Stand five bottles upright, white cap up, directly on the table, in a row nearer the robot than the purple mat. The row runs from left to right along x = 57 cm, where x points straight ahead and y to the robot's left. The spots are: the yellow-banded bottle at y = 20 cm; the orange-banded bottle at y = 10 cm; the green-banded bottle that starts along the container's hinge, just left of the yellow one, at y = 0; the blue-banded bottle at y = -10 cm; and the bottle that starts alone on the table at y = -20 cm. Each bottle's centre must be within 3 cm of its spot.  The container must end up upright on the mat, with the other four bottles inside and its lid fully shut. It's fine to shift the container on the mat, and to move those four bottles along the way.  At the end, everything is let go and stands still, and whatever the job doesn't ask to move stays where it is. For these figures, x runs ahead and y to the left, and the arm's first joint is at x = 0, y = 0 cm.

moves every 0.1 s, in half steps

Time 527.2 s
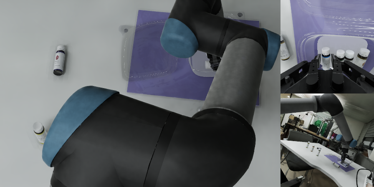C561 R547746409526596491495510599029

R501498502500500500471
hold
R501490502500500500478
R501482502500500500478
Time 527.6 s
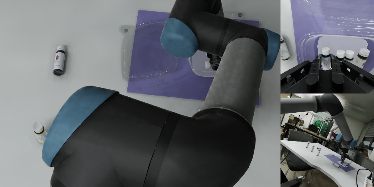C561 R547746409526596491495511599022

R501460502500500500478
R501440502
R501420502
R501404502
